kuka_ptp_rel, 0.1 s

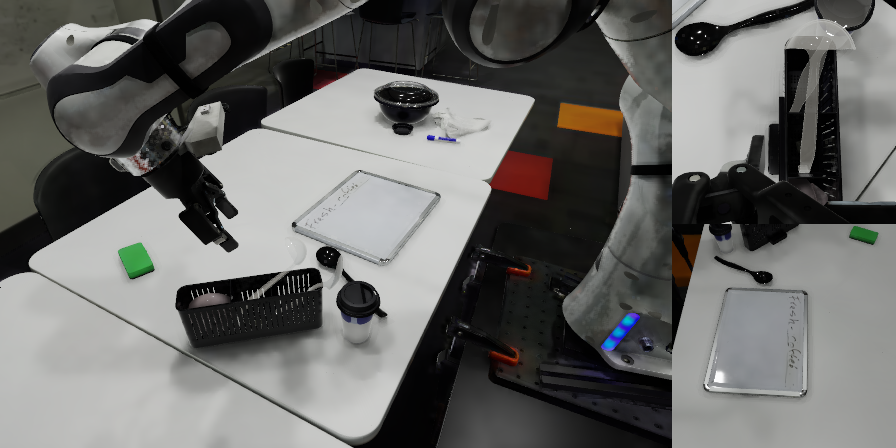R joints 36 51 -25 -74 8 92 -26, 591 153 240, -41 -29 -87, -59 81 0, 88. Camera 205 582 655, 34 -73 -59, -91 -42 0

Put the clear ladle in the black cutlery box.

END
